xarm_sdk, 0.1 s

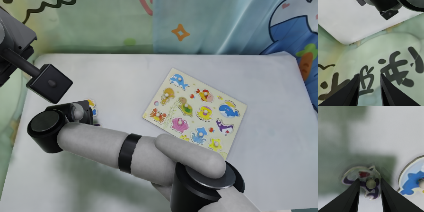R 420 131 18, 0 -1 -100, 99 16 0, 27. L 446 185 314, 21 37 -91, -87 49 0, 27. Camera 251 -48 607, 37 -7 -93, -5 -100 6
right.set_servo_cartesian([420.1, 131.4, 18.2, 179.9, 0.6, 99.2])
right.set_gripper_position(258)
left.set_servo_cartesian([446.0, 185.3, 313.5, -180.0, 24.9, -119.7])
left.set_gripper_position(259)

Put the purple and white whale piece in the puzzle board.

right.set_servo_cartesian([420.1, 131.8, 18.2, 179.9, 0.6, 99.3])
right.set_gripper_position(262)
left.set_servo_cartesian([445.8, 185.4, 313.4, -180.0, 24.8, -119.6])
left.set_gripper_position(268)
